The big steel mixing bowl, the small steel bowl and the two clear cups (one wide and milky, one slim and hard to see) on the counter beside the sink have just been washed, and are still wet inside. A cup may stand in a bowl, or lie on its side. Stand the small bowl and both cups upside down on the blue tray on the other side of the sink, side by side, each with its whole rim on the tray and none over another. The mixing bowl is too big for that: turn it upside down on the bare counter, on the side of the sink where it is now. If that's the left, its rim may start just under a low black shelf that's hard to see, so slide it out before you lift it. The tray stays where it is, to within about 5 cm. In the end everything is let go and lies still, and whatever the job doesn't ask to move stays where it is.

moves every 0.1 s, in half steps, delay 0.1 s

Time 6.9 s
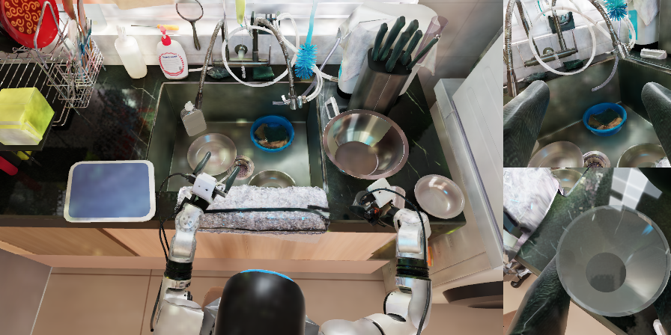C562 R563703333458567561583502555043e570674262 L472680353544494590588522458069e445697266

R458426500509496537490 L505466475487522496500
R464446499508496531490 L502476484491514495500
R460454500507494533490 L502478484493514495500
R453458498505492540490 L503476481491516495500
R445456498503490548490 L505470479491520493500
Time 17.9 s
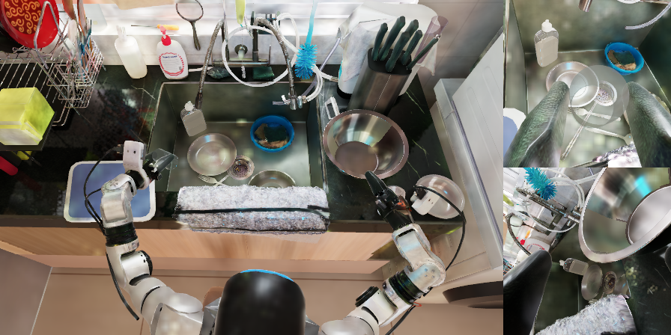C562 R569677335484524596563577492077e560688263 L430685359531545583595483474039e426673280

R544530484482512472500e530486468 L423508495484476516490
R540528484482508472500 L420516493482476515490
R540530482482508472500 L414520492478476517490
R542526480482508474500 L420516491482478517490
R536528481483506476500 L428530490482480515490
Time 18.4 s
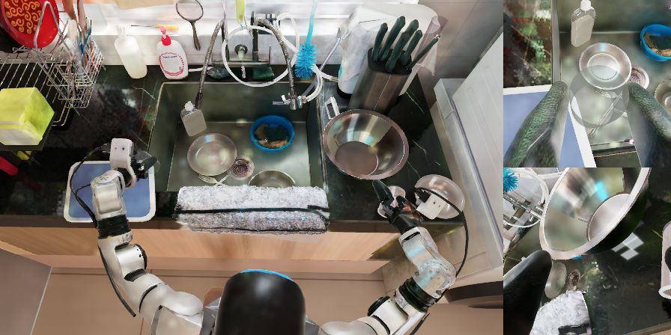C562 R576682331495538592577561479077e565685258 L416688359514560579599492489039e425667282

R536526483483506478500 L436534491485482510490
R538526481483506476500e522480473 L436532491485482510490
R534522483485506482500e521482475 L442528490487484510490
R527514488490504487500 L454518492491488507490
R519512491493502491500 L467512493497492505490
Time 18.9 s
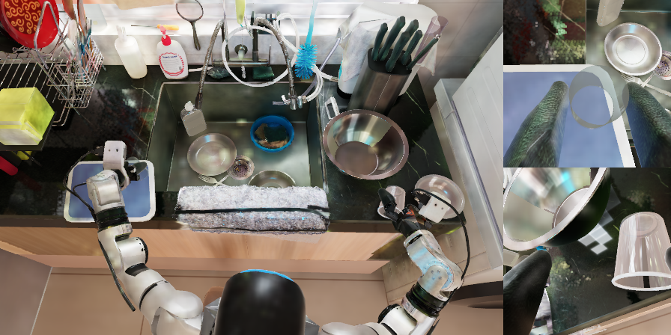C562 R581687328502548588585545473077e568682254 L406696357502569572600499498039e426663285

R529514488490504489500 L477510493499494504490
R532516485488506488500 L483506496
R533516487488506488500 L488506498
R530516486488506488500 L490504499
R532516485488506488500 L488506498
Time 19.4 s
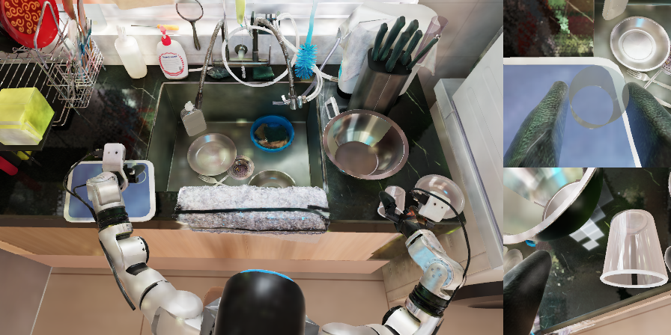C562 R583689327505552585587539471077e570680253 L405698357501570572600500498039e426663285

R530514486490506489500 L490506497
R527510488493506491500 L490504497
R523508491495506495500e509490489 L489504495
R521502491497506496500e507490489 L489504495
R519500493498506498500 L491504495
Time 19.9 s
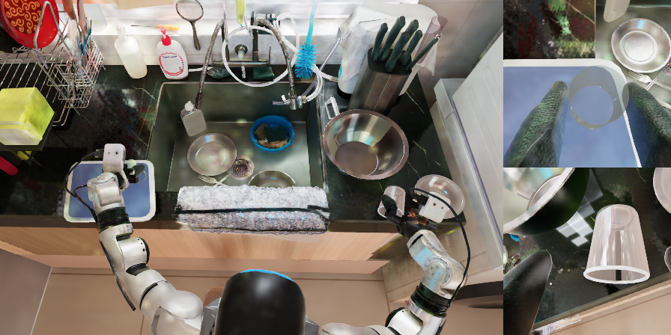C562 R586691326508556582589533469077e571679252 L404699357501569573600500498039e426664285

R513498494 L491506493
R515498494 L491504495
R513498494 L493504495
R510498497 L493504495
R506500497 L497504496
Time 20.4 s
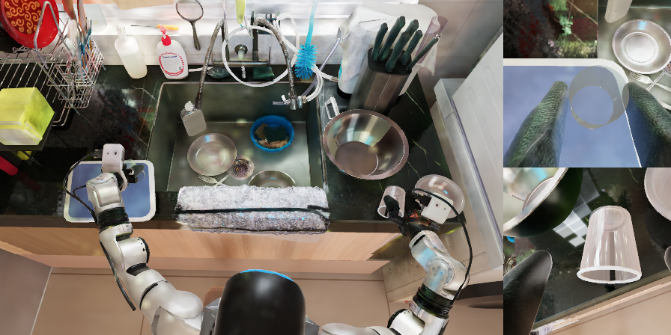C562 R587691325509557582589532467077e571678251 L404699357500569573600500500039e426664285

R504500499 L497504496
L497504496
L497504496
L498504498
R498510500490498499500 L498502498500500500525
R494522503480498501500 L498504498500500500525
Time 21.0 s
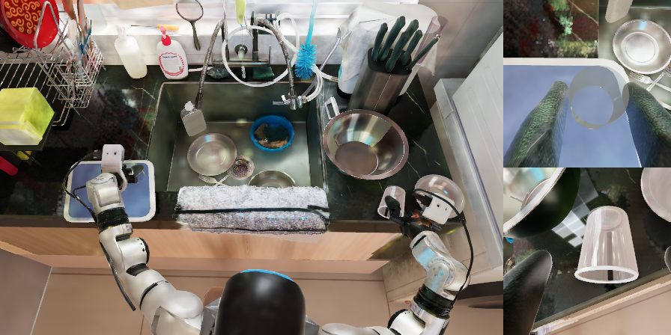C562 R588691325510557581589532467077e571677252 L403699357500569573600500500041e426664285

R493536505470496502500 L500502498500500500521
R489546506466494505500 L506484511506502499500
R492552513472496504500 L506472501506502499500
R497558521478498501500 L504468487
R500554526488498500500 L502458473
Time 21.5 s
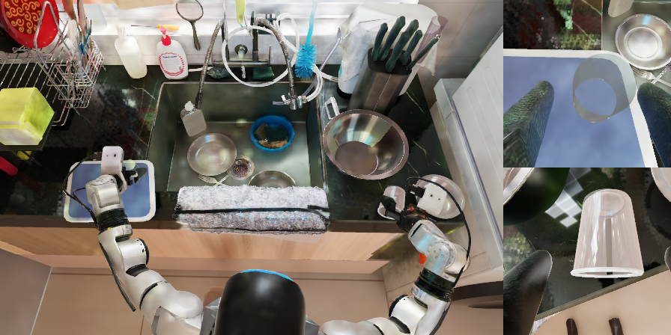C562 R587697328507570571589528464077e572674258 L403700355499571571600500501062e426664284

R500544528494498501500 L502448473
R499536524 L505448475
R498522516 L504464485
R498516514 L503470490
R496512515 L500472488
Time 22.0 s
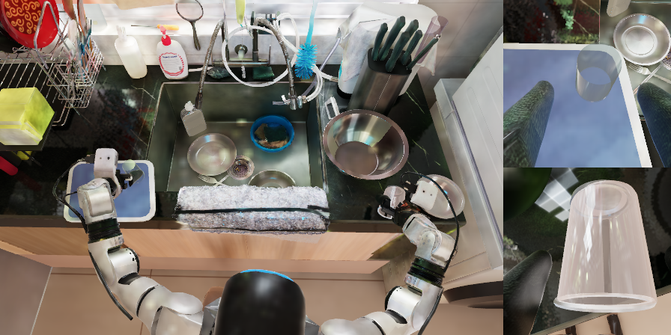C562 R587704332506573568589527463077e570673262 L403693350499570571600500501062e422664279

R496512515 L498472486
R496512513 L500476488
R496510513 L499476490
R494508513 L499478490
R496508513 L499478490
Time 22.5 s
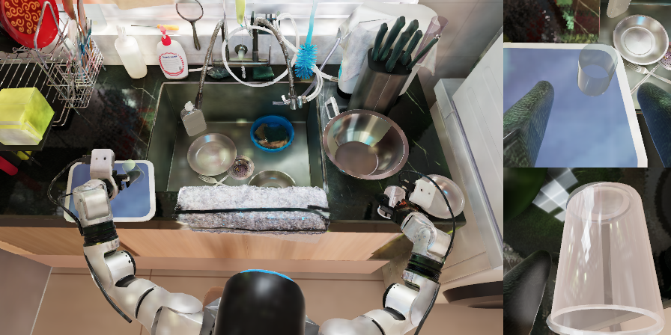C562 R588707334507573568589527462077e569673264 L403689347499570571600501501062e421663277

R493506511 L499482492
R495504509 L499484494
R493500507 L498488498
R493498507 L498492498
R493498507 L496492499
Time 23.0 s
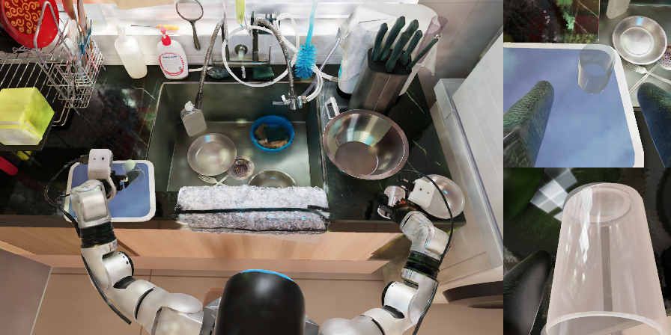C562 R588708335507573568589527462077e569673265 L403688346499570571600501501062e420663276

R493500507 L496492499
R497500505 L498492498
L498494500
hold
hold
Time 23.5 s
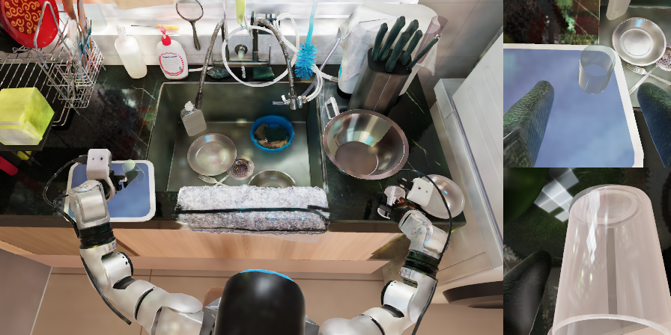C562 R587708336506573568589527463077e569673265 L403687346499569572600500501062e420662276

hold
R500500500500500500460 L510498503502504498516
R500500500500500500460 L521496503503508494516
R500500500500500500460 L539492507505514489509
R500500500500500500460 L554490509504518485500
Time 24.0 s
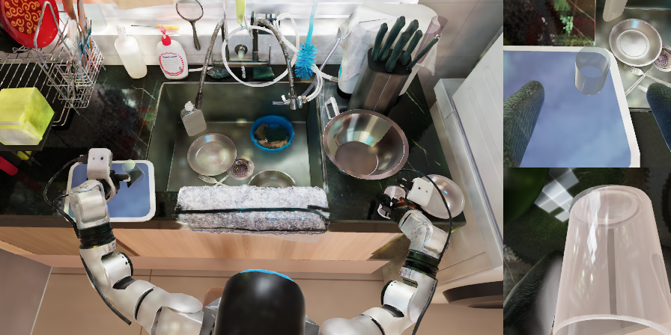C562 R587708336506573568589527463057e569673265 L404686346502569573600498499077e420662276

R500500500500500500460 L560490508503520481500
R500500500500500500460 L564492507503520481500
R495480497502498500490 L563496505503522481500
R493460493 L565494505503522481500
R481440476510488503490 L559492504505520481500
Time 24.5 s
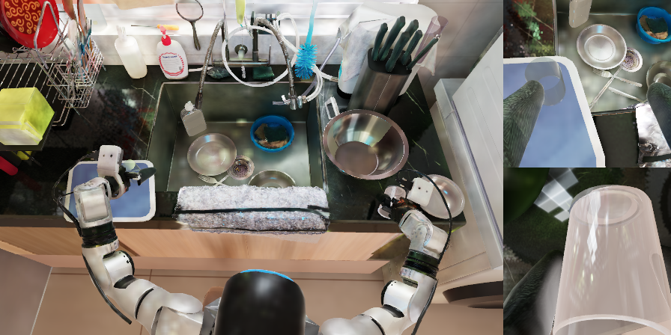C562 R587707335507573568589526463057e569673265 L416684348520565573598486485078e420663277

R471432464517480508490 L555492502503518481500
R467434464519478507490 L545494502504514485500
R448436471524474511490 L546492500502516486500
R437442468528470512490 L553492501504518483500
R450454477521476509490 L540494500502514486500
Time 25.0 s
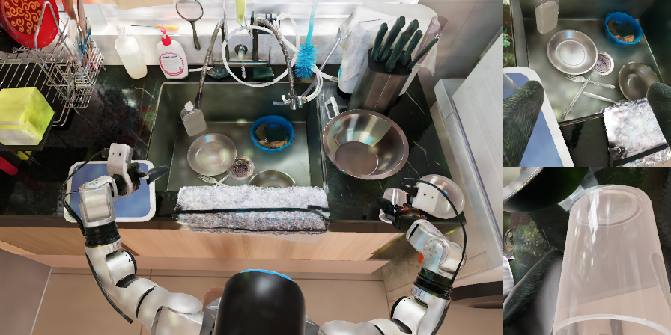C562 R581697328494566575592532478057e572673256 L426682348535560572594476474078e421664278

R444454492523476505490 L540498498500514486500
R432462501525476503490 L542494498502514486500
R429472500523478503490 L542496498500514486500
R426472504523478503490 L542496498500514486500e500500500
R424472508522478501490e493516493 L542494498502514486500e500498500
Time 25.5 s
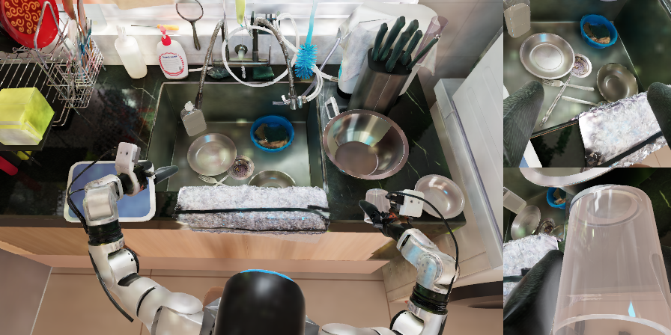C562 R567690326479554581593537500057e572677251 L434681348547555569588468465078e422665279

R420478509522478501490 L540496496502514486500
R417482510522478501490 L538494497502514486500
R415484512520478501490 L540496496500514486500
R417486514520480499490 L542496496500514486500
R419488513520480499490 L542496496500514484500
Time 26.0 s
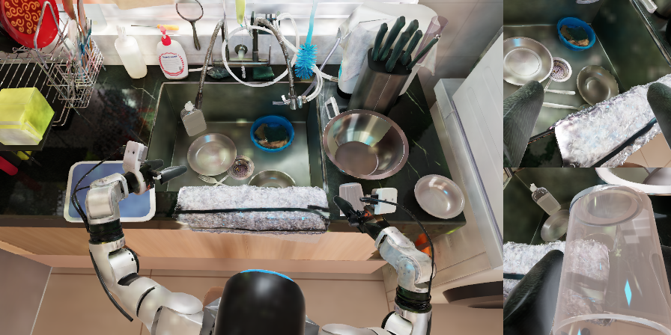C562 R550686329464540584591536521057e569682251 L441679348558549565581461457078e422665279

R417488514522480499490 L542494494500514484500
R417488516522482499490 L542494494500516484500
R445492512514488500490 L530496496501510490500
R445494512514488500490 L530496496500510488500
R437492513516486500490 L534494495500512488500
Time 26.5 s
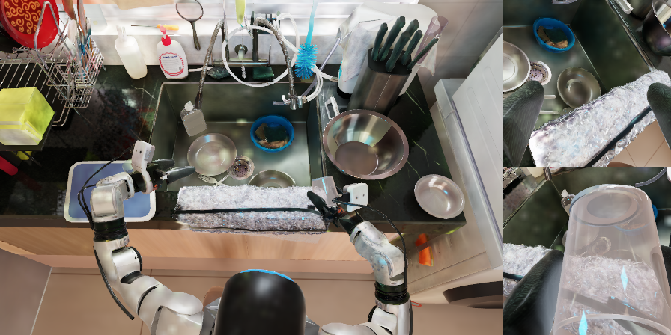C562 R534683333453528584587532538057e564687256 L447678347567544560574455450078e423666280

R420490517520484501490 L539492493500514484500
R447494509514488500490 L530494496500510488500
R445496512514488500490 L529498494498510488500
R437494515516488500490 L531494494500512488500
R420492519520486501490 L539492493500514484500
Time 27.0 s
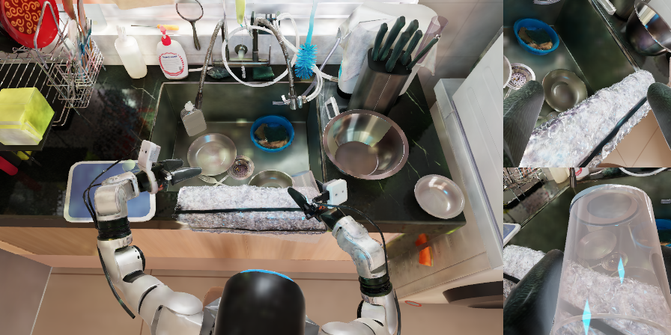C562 R520681336445518581582527550057e559689260 L453677346574538556567450446078e424667281

R447498511512490500490 L530496496498510488500
R447498511514490500490 L529494494498512488500
R437496515516488502490 L531494494498512488500
R420492519521486503490 L539494491500514484500
R445496514512490502490 L529496494500510488500
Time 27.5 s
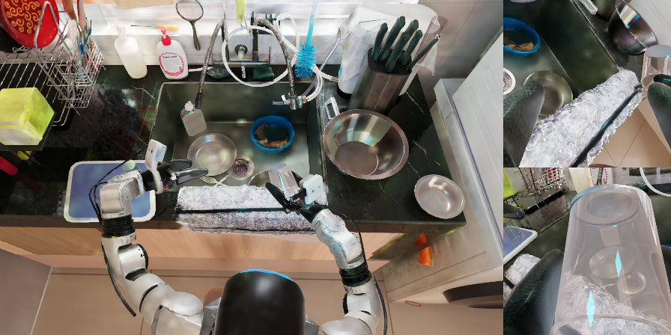C562 R504679340436506577576520562057e552691266 L459676345581532549558444441078e425668282

R445498514512492502490 L529492494500512488500e502500502
R437496515516490502490 L531490492500512488500e503498504
R424492517519488503490 L535492491498514486500
R445496512514492502490 L527494494500510488500
R455498510510492503490 L525494494498510488500
